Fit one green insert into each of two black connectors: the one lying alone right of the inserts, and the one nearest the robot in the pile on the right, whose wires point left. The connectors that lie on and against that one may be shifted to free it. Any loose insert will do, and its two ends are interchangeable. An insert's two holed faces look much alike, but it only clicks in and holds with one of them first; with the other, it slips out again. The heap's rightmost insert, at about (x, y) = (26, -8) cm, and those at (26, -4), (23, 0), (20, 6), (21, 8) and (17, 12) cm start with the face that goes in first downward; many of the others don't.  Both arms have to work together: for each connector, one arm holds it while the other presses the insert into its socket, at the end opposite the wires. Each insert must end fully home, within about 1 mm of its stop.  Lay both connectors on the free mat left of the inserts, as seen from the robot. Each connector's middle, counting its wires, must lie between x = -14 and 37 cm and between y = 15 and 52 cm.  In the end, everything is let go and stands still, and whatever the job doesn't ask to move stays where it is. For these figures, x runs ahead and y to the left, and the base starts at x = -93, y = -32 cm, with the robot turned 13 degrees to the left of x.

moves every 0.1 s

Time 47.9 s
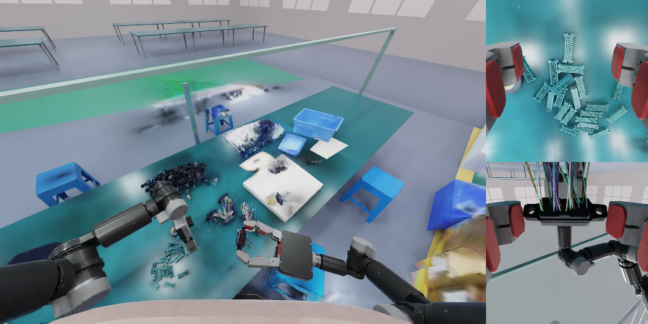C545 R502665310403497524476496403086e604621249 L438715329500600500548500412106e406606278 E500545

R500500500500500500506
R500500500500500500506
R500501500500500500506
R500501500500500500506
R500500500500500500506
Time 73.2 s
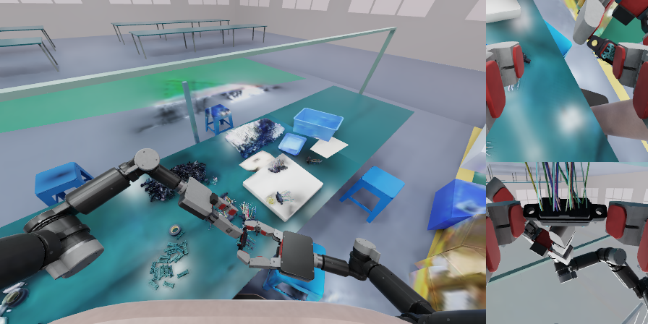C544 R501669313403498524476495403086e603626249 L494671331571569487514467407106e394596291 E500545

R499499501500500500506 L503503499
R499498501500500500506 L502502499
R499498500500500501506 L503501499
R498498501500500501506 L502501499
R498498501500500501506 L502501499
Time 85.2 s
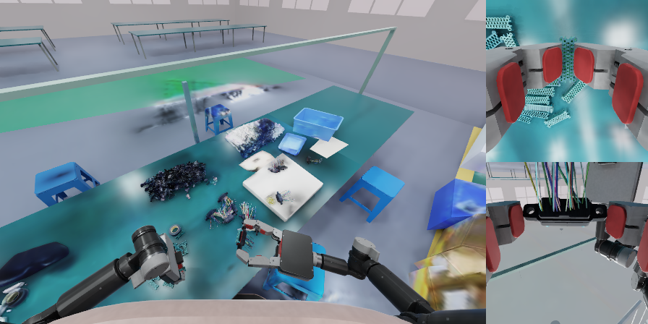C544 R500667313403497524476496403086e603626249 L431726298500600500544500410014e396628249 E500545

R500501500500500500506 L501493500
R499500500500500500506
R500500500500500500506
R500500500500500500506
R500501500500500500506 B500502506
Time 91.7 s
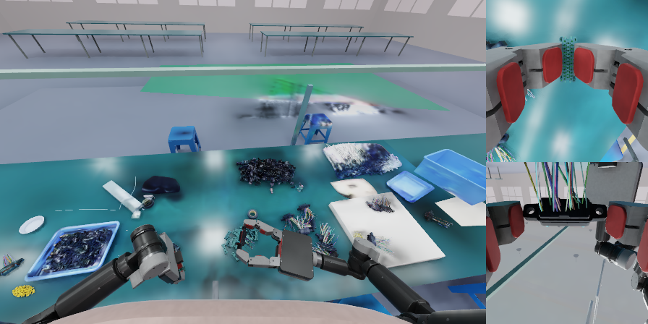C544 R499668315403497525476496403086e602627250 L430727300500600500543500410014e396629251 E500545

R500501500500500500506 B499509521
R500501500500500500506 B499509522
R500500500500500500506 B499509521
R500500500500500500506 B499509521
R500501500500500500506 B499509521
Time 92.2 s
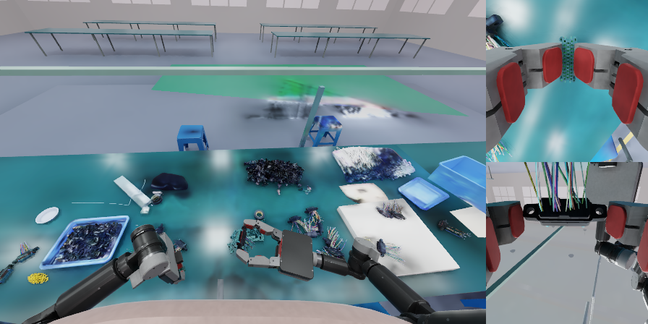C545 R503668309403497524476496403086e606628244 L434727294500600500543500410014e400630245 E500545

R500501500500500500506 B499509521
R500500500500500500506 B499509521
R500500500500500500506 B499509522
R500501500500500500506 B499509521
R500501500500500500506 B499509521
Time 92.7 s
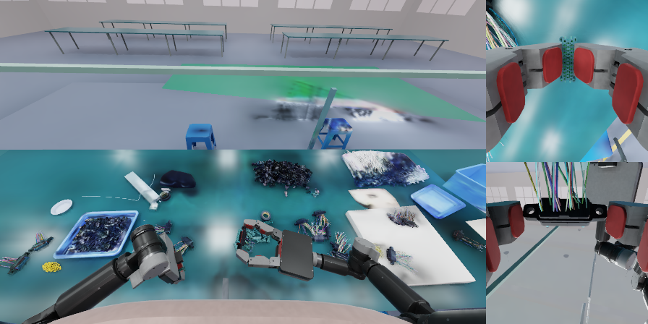C545 R507664310403497525475496403086e609624244 L438723295500600500542500409014e402626247 E500545

R499500500500500500506 B499509521
R499500500500500500506 B498509521
R500501500500500500506 B498509521
R500501500500500500506 B498509521
R500500500500500500506 B498509521
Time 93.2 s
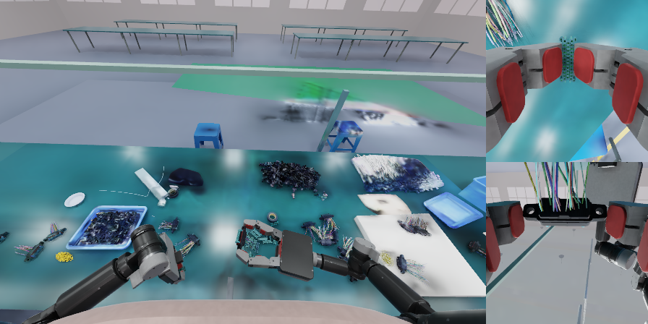C545 R497666310403497525476496403086e599625245 L428725294500600500543500410014e393627246 E500545

R500500500500500500506 B498509522
R500501500500500500506 B498509521
R500501500500500500506 B498509522
R500500500500500500506 B498509521
R500500500500500500506 B498509521
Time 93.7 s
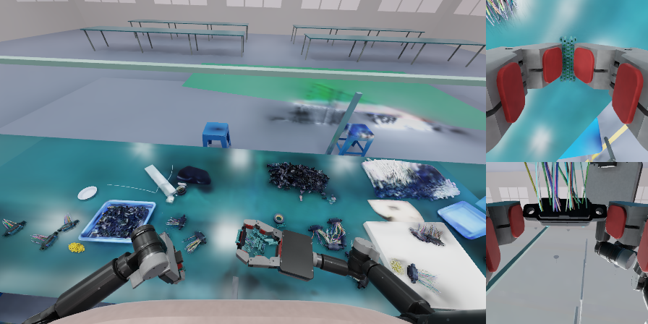C545 R499666313403497524476496403086e602625248 L430725297500600500543500410014e395627248 E500545

R500501500500500500506 B498509521
R500501500500499500506 B498509521
R500500500500500500506 B498509521
R500500500500500500506 B498509521
R500501499500500500506 B498509521
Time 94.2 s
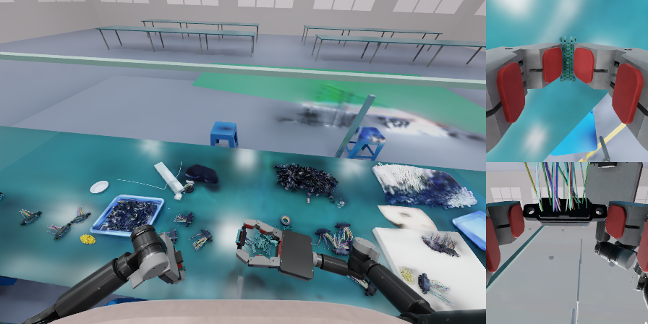C545 R501668311403497524476496403086e604627246 L432726295500600500543500410014e398629247 E500545

R500501501500500500506 B498509521
R500500500500500500506 B498509522
R500500500500500500506 B498509521
R500501499500500500506 B498509521
R500501500500500500506 B498509521
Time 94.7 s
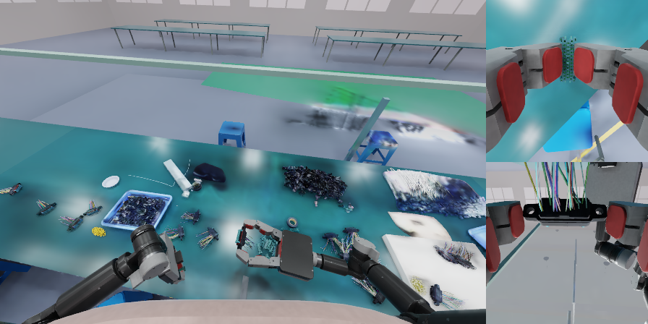C545 R504665308403497523477496403086e608624245 L436723292500600500544500410014e402626243 E500545

R500500500500500500506 B498509521
R500500500500500500506 B498509521
R500501500500500500506 B498509521
R500501500500500500506 B498509521
R500500500500500500506 B498509521
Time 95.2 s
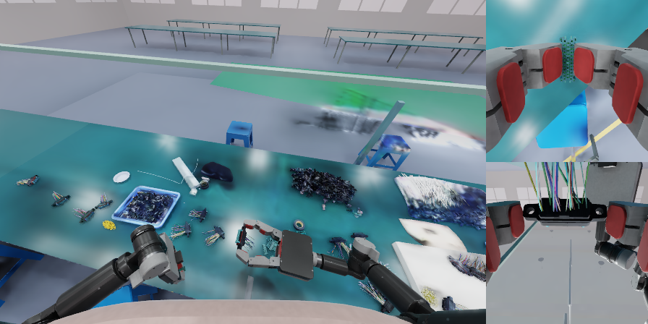C545 R503665311403497524476496403086e606625246 L434724296500600500543500410014e400627247 E500545

R500500500500500500506 B498509521
R500501500500500500506 B498509521
R500501500500500500506 B498509521
R500500500500500500506 B498509521
R500500500500500500506 B498509522
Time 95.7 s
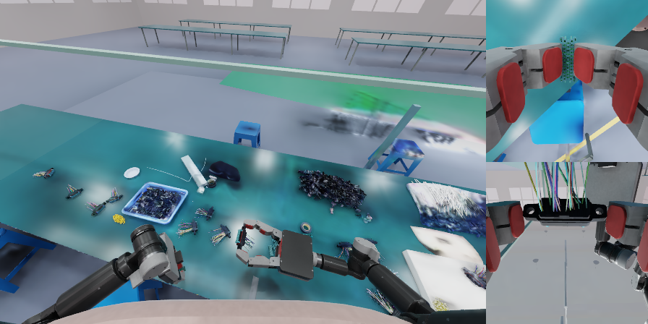C545 R502667312403497524476496403086e605626247 L433725296500600500543500410014e398628248 E500545

R500501500500500500506 B499507516
R500501500500500500506 B499504510
R500500500500500500506 B499502505
R500500500500500500506
R500501500500500500506
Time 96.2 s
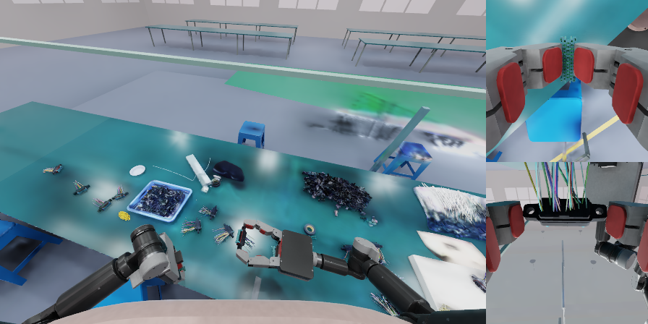C545 R503667312403497525476496403086e605626247 L434725296500600500543500410014e399628248 E500545

R500501500500500500506
R500500500500500500506
R500500500500500500506
R500501500500500500506
R498502499500498498506e501500504
R495508495501493494506e504498508
R494516491503488489506e507496516
R495522492504485484506e511494519
R499525496506485480506e513492521
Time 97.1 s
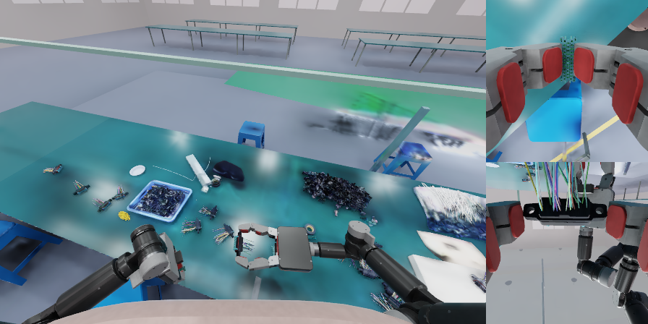C545 R500674308401516506494502400086e609624254 L434725296500600500543500410014e399628248 E500545

R502523504509486478506e514491522
R503517511511488478506e513489524
R503509516512491480506e512488523
R501500519513493484506e511487521
R498494516511495489506e508489518
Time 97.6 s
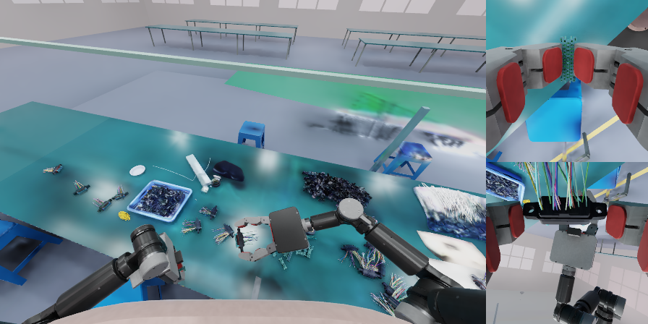C545 R501680315413549497515520403086e615618264 L434725296500600500543500410014e399628248 E500545

R496493510508496492506e506491513
R497494506505498496506e504495508
R499497503503499499506e502499502
R500500500500500500506
R500500500500500500506
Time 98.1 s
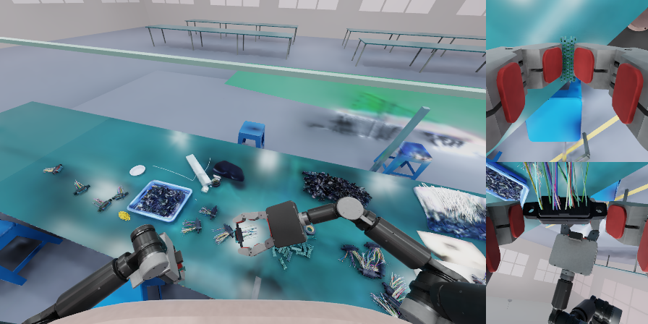C545 R500678318416554498519525405086e616616268 L434725296500600500543500410014e399628248 E500545

R500500500500500500506
R500500500500500500506
R500501500500500500506
R500501500500500500506
R500503501499501499506e499501499
R502510505498504498506e498503498
R505520509497506496506e496505496
R508530511495509494506e493506495
R510537514493512493506e491508492
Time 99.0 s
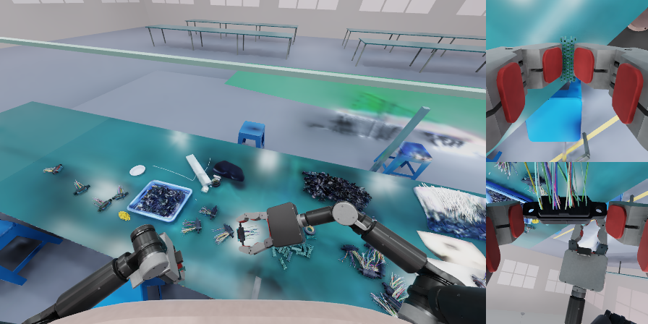C545 R503687323420560504509518402086e614618266 L434725296500600500543500410014e399628248 E500545

R512542515493514492506e489509491
R514544515493516492506e488510489
R516544514493516492506e487510488
R516544512493517492506e485510488
R515541512495517493506e485510486
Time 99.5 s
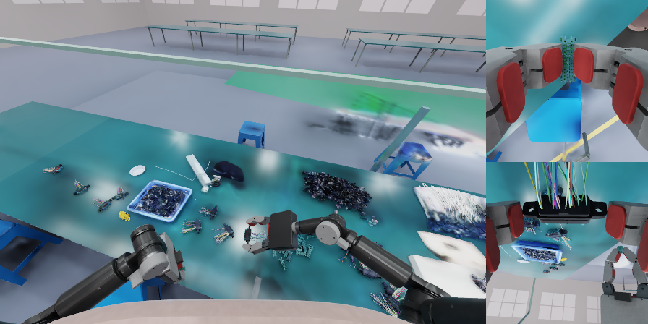C545 R511710331434573519478506403086e607623260 L434725296500600500543500410014e399628248 E500545

R512538509496517494506e484509485
R509532507496516495506e484508486
R506527504497514496506e483507486
R503522502498513497506e484507485
R499518501498512499506e485506486
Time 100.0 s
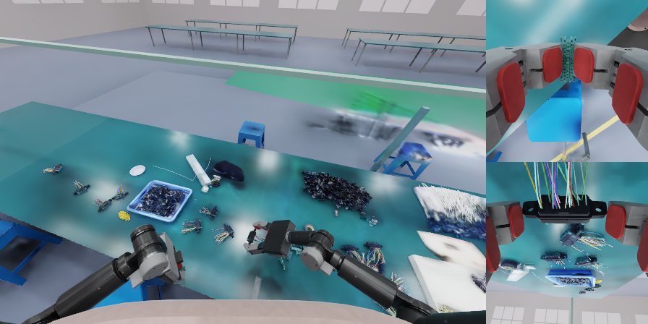C545 R516725335446579531453503412086e600626253 L434725296500600500543500410014e399628248 E500545

R496513499499511500506e487505487
R494509498500509500506e489504487
R493507497500506500506e490503490
R492505496500505501506e491502492
R493503497500503501506e494502494
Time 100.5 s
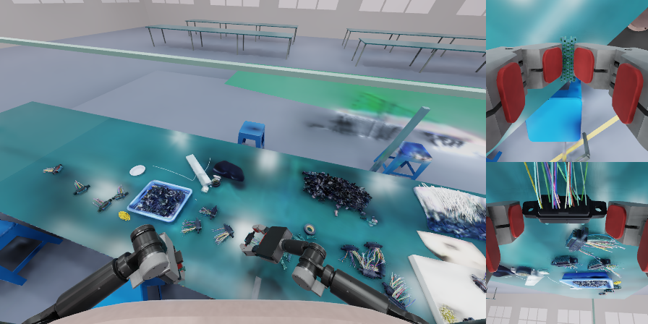C545 R512729335451578538439501420086e594628246 L434725296500600500543500410014e399628248 E500545

R496502497500502501506e496501497
R498501499500501501506e499501498
R500501500500500500506
R500500500500500500506
R500500500500500500506
R500501499500500500506
R500506500500500500506
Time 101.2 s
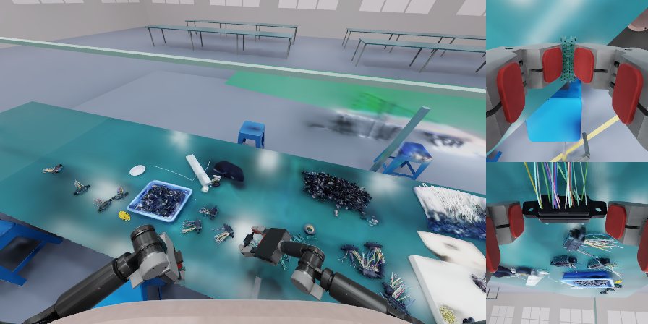C545 R511730334451578539438501421086e593628246 L434725296500600500543500410014e399628248 E500545

R500510500500500500506
R500507499499500500506
R500505500500500500506
R500507500500500500506
R500508499500500499506
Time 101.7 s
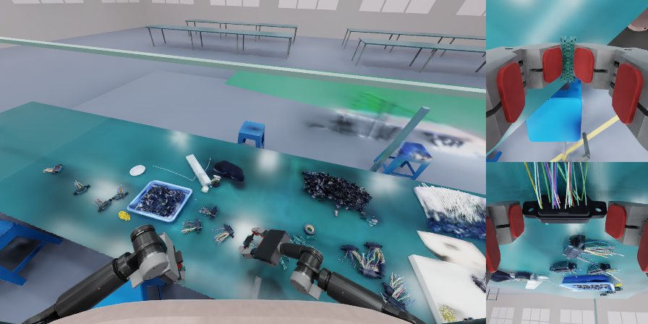C545 R512734333451578538438500421086e592628247 L434725296500600500543500410014e399628248 E500545

R500506500500500499506
R499503500500500500506
R500502500500500500506
R500501500500500500530
R500500500500500500530
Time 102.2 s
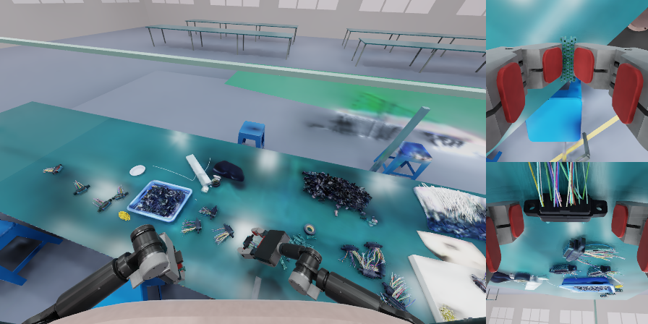C545 R511735334452579539438501421102e590627247 L434725296500600500543500410014e399628248 E500545

R500500500500500500509
hold
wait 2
R501499499
R503496498
R505492497
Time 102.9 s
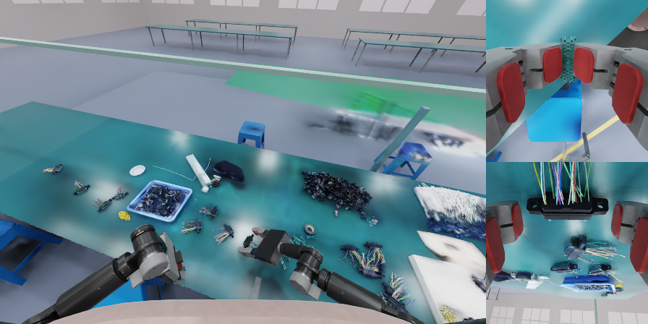C545 R512733334452578539438501421106e592628246 L434725296500600500543500410014e399628248 E500545

R506491495
R504495496
R504494496
R506491495
R505493496
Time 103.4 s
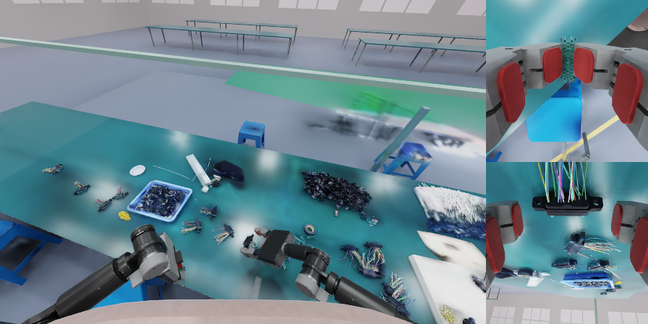C545 R515729332452578539438501422106e596629242 L434725296500600500543500410014e399628248 E500545

R502498498
hold
hold
hold
R502500501e503500502
R509499504498501500500e508499506
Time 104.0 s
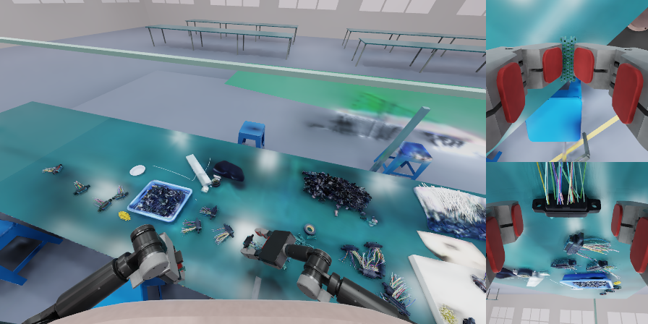C545 R516729331452579538438500422106e598629243 L434725296500600500543500410014e399628248 E500545

R519498506496503499500e513498511
R527494509494504499500e519497515
R532492509493505498500e523494519
R537489507491505497500e528491523
R539486501490505497500e531487525
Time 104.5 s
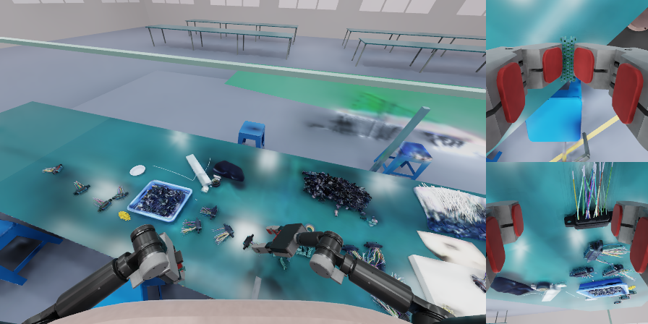C545 R530726333457585531432492427106e607626251 L434725296500600500543500410014e399628248 E500545

R543481496489504497500e535483526
R546478487487503496500e536478527
R546474478486503495500e536474527
R550472470485501493500e535470525
R555469461484500491500e534466523
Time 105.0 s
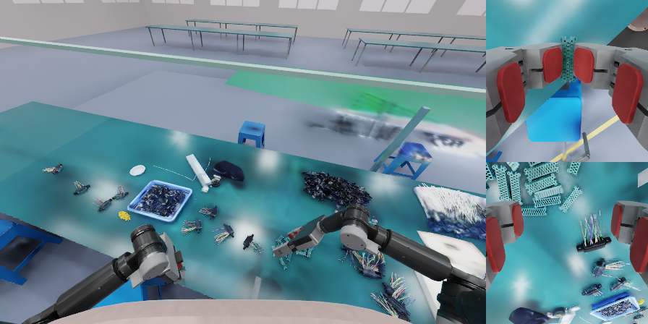C545 R557712320467594507427479435106e628612265 L434725296500600500543500410014e399628248 E500545

R557466456485500490500e534464519
R560464450485499488500e532462515
R559463448485499488500e528463511
R560462450487498488500e526464507
R556464453489498489500e522468503
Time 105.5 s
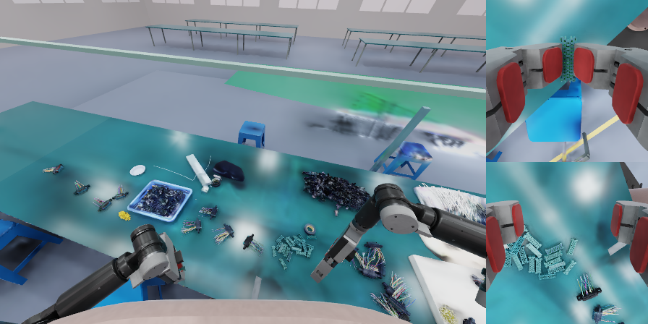C545 R588693292488597479423478440106e643593272 L434725296500600500543500410014e399628248 E500545

R551466457490498489500e518471501
R541472466492499491500e513477501
R531478475494499493500e510483499
R517488487497500496500e505491500
R506496496e502497499
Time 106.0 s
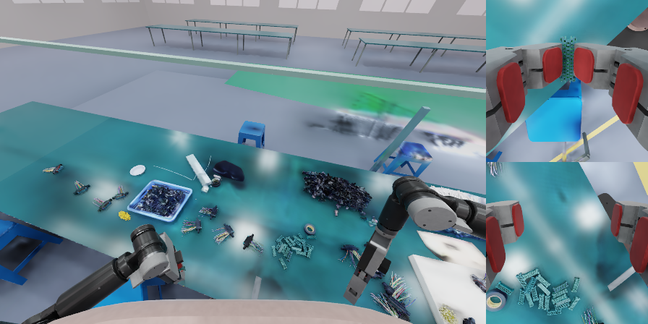C545 R605681278501595468422481441106e649584272 L434725296500600500543500410014e399628248 E500545

hold
hold
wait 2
R502503502e500502499
R508511508501502499500e500506497
R517522515501506498500e500510494
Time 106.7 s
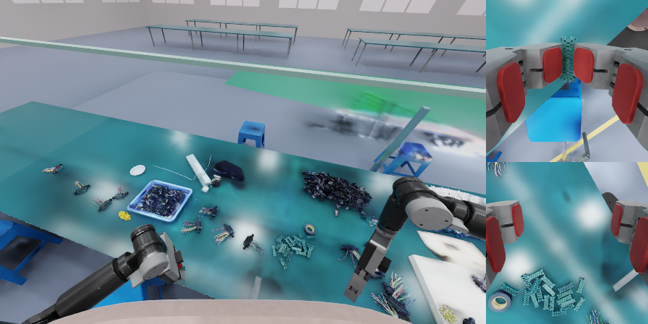C545 R608684280502595468420482443106e650585271 L434725296500600500543500410014e399628248 E500545

R529532518500508497500e499514492
R542539515500509495500e499517489
R553542507499509493500e499519486
R565544495497509491500e498520485
R572542481496508491500e499519482
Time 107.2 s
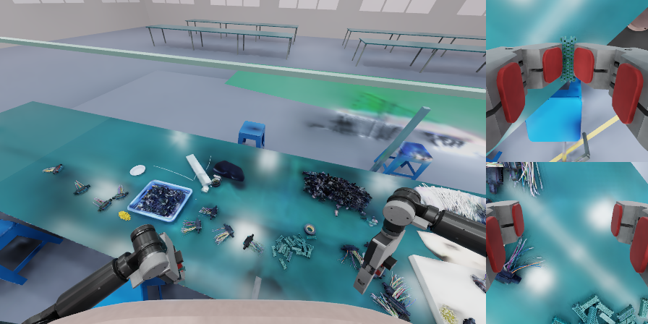C545 R636706284508594466410492456106e649594265 L433725296500600500543500410014e399628248 E500545

R572536467494507491500e500517481
R569529457493506490500e498516483
R559521455493505492500e499513485
R544513461493503494500e499509489
R526507474496502496500e499506494
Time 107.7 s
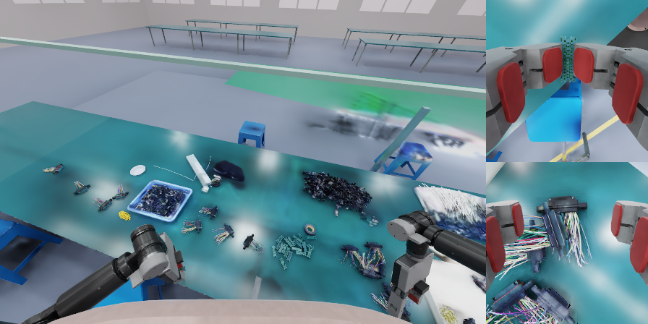C545 R666718264517587455406500465106e648601257 L434725296500600500543500410014e399628248 E500545

R508503490e500502496
R501502498
hold
hold
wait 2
R503510496500497500500e498504499
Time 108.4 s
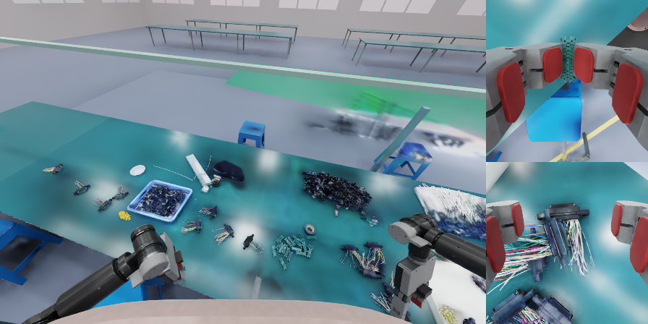C545 R668719263518587455407501464106e648601256 L433725296500600500543500410014e399628248 E500545

R510529488500492500500e495511494
R512532484499492500500e494512493
R506515492499496500500e496506498
R500503497
hold
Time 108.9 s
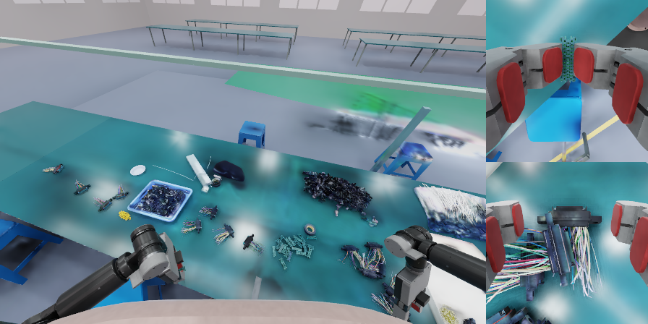C545 R671728259522587456410501457106e646604254 L434725296500600500543500410014e399628248 E500545

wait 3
R501506497
R501511494
R501508495
R501507496
R502508495
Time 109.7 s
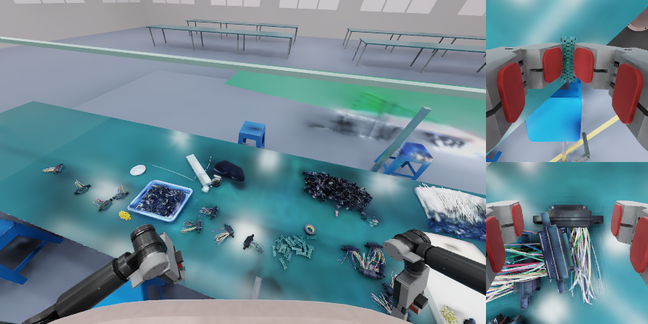C545 R671732257522587456410501457106e645606254 L434725296500600500543500410014e399628248 E500545

R502508495
R502507496
R501505497
R501504498
R500502499
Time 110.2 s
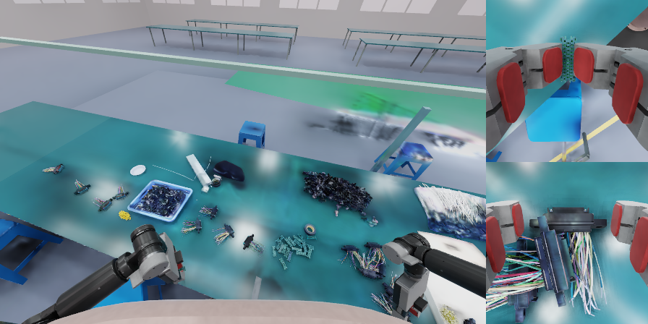C545 R672735256522587456410501457106e644607254 L434725296500600500543500410014e399628248 E500545

R500501499
R500501500500500500478
R500501500500500500478
hold
R500500500500500500506
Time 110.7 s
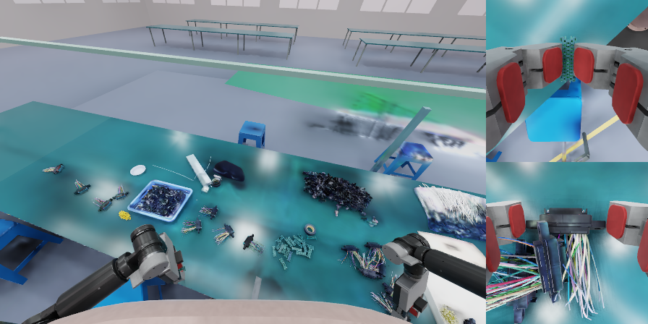C545 R672735256522587456410500456086e644607254 L434725296500600500543500410014e399628248 E500545

R500500500500500500506
R500501500500500500506
R501500498500500500506
R502498496500500500506
R504498493500500500506
R505498491500500500506
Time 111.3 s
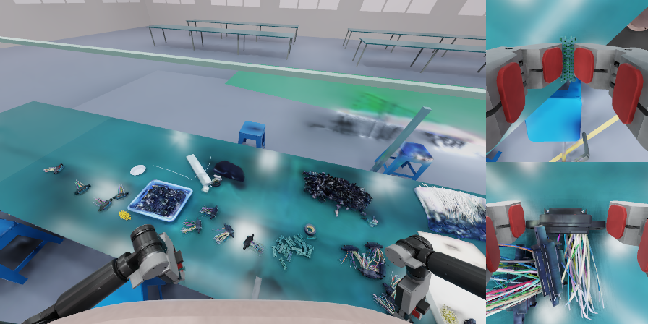C545 R673735253522587456410500456086e646607252 L434725296500600500543500410014e399628248 E500545

R504499493500500500506
R504499494500500500506
R504498493500500500506
R504497492500501500506
R504498493500500500506
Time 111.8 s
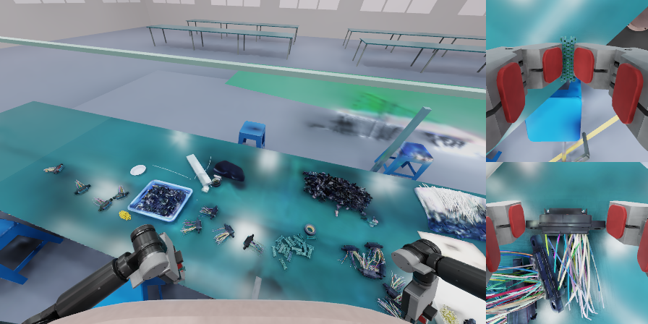C545 R675733249522587456410500456086e648605248 L433725296500600500543500410014e399628248 E500545

R504498494500500500506
R503498494500500500506
R503498494500500500506
R502499496500500500506
R502496497500500500506
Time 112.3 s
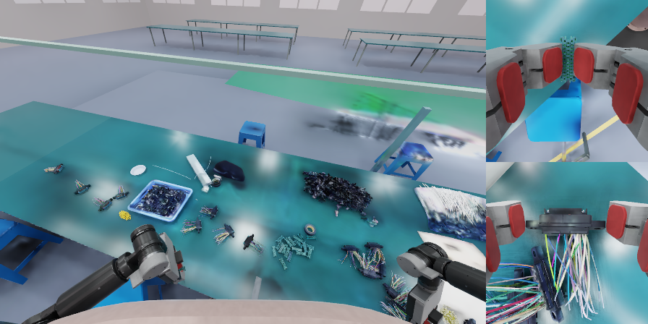C545 R676732247522587456410500456086e651604246 L433725296500600500543500410014e399628248 E500545

R502493495500500500506
R503489495500500500506
R502488496500500500506
R502493499500500499506
R501499500500500500506
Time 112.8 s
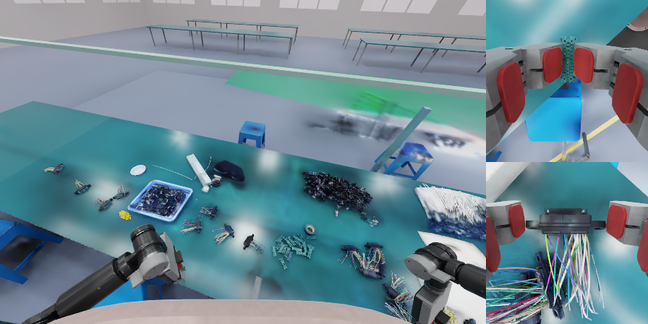C545 R677728245522587456410501457086e654600243 L433725296500600500543500410014e399628248 E500545

R499501500500500500506
R500500499500500500506
R500500500500500500506
R500500500500500500506
R500501499500500500506
R500500500500500500506
R497499502501502500506e500500500
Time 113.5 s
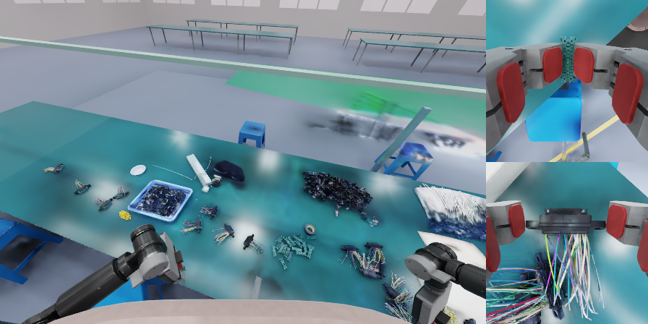C545 R677728246521587456410501457086e654600243 L433725296500600500543500410014e399628248 E500545

R488497505503507500506e501498500
R476494510504514501506e503496499
R467489516506519501506e504494499
R459484520507523501506e506492496
R456479522506524502506e506491496
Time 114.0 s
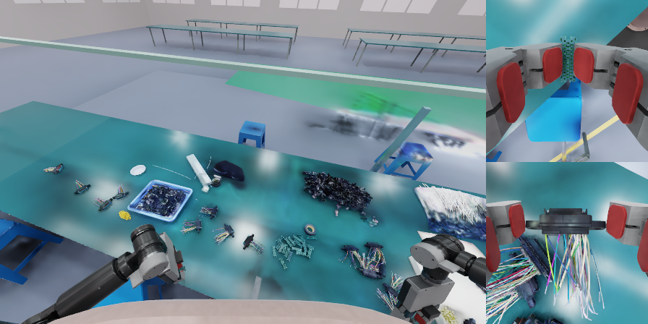C545 R660721253506591460401502490086e656597242 L433725296500600500543500410014e399628248 E500545

R453475522505524503506e506490496
R454472522505523503506e507489495
R457469519504521503506e506489495
R463471515502518502506e505491497
R470475510501514502506e504493498
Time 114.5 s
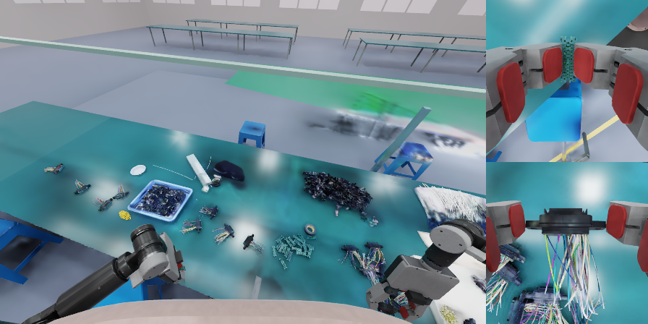C545 R637706263486594467405497530086e659592240 L433725296500600500543500410014e399628248 E500545

R477480507501510502506e503495498
R488488504500506500506e501497500
R496495501500502500506e500499501
R499499500500500500506
R500501500500499500506
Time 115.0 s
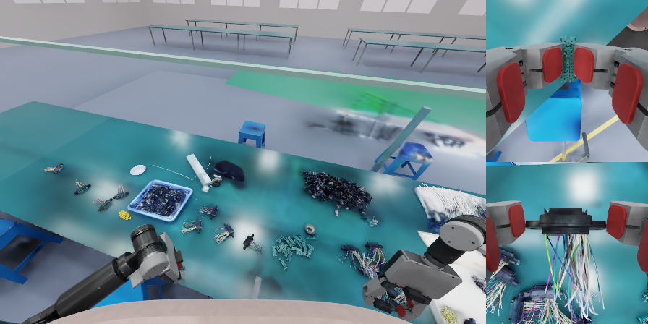C545 R633701264483594469407496537086e659591239 L433725296500600500543500410014e399628248 E500545

R500501500500500500506
R500500500500500500506
R500500500500500500506
R495502501500501501506e499502500
R480506505501505503506e497507499
R461511509501511506506e494513498
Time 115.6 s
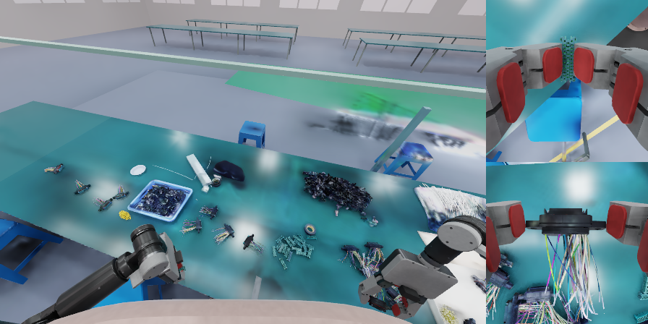C545 R627703266479593471410493542086e658593239 L433725296500600500543500410014e399628248 E500545

R443514514501516509506e490520498
R427513519500520511506e486525497
R414509524499524513506e482527497
R403502528498526516506e479529497
R396494531495527518506e475531498
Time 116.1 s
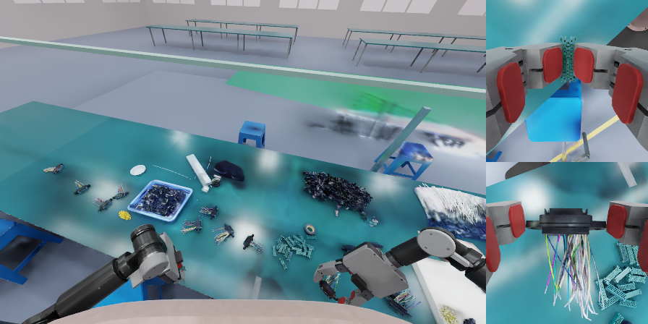C545 R588707277451585483435477573086e651604237 L433725296500600500543500410014e399628248 E500545

R393484535493528520506e471531500
R396474536491527521506e469529499
R398464537489526522506e467527501
R405456538488524522506e466524502
R417453535487521521506e467520503
